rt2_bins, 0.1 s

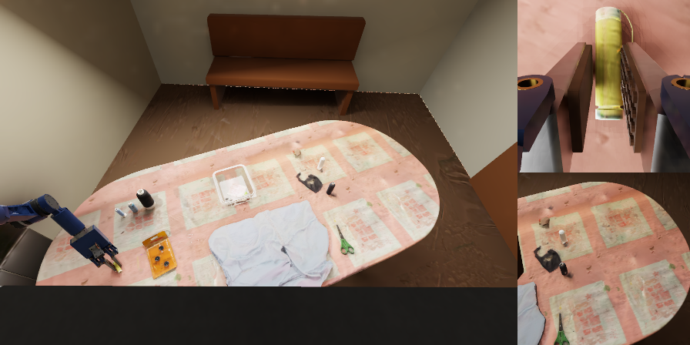R 327 -506 701, 78 1 -63, 2 -100 1, 75. L 270 565 20, -33 -34 -88, -71 71 0, 14. Base. Camera 23 1 929, 61 1 -79, 0 -100 -1

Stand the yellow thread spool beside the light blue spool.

0 128 128 128 128 128 128 1 128 128 128 128 128 128 227 128 128 128
